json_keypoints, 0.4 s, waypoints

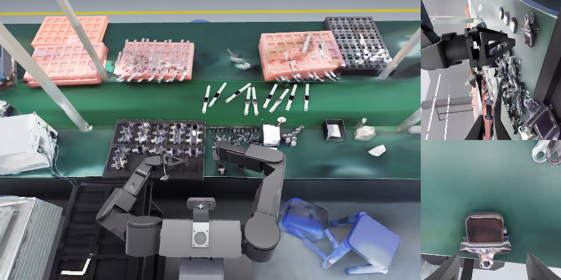R 454 -83 60, -13 -2 -99, 16 -99 0, 54. L 423 150 141, 18 -97 -18, -3 17 -98, 8. Camera -86 -47 1352, 47 3 -88, 2 -100 -2
{"right": {"points": [469.7, -80.3, 178.8, 448.2, -46.3, 59.9, 460.0, -119.3, 59.9]}, "left": {"points": [401.6, 266.3, 161.8, 422.3, 152.5, 126.9, 423.2, 147.6, 154.5]}}

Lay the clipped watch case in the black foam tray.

{"right": {"points": [466.5, -74.6, 170.1, 444.9, -41.2, 50.8, 457.8, -115.2, 51.4]}, "left": {"points": [401.6, 266.3, 161.8, 422.4, 151.8, 130.9, 423.1, 148.3, 150.6]}}
